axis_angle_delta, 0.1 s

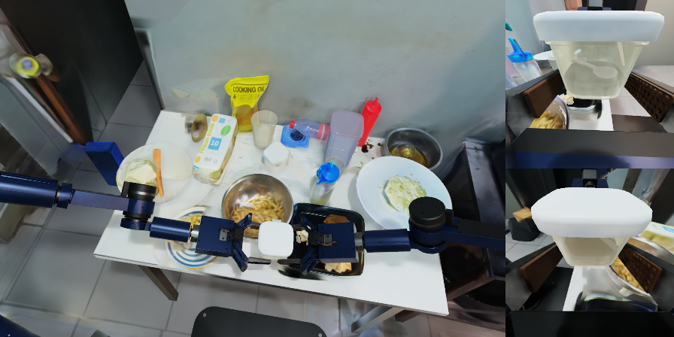R 320 -20 170, -4 92 -40, 99 8 8, 73. L 317 2 168, 9 -97 -23, -99 -8 -7, 75. Camera 17 -1 931, 56 9 -82, 16 -99 0

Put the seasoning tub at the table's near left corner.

right rotation: 0.65 0.36 -0.67 0.1; gripper: 6.8
left position: 0.0 -0.1 -0.1; rotation: -0.94 -0.34 0.00 0.4; gripper: 7.1
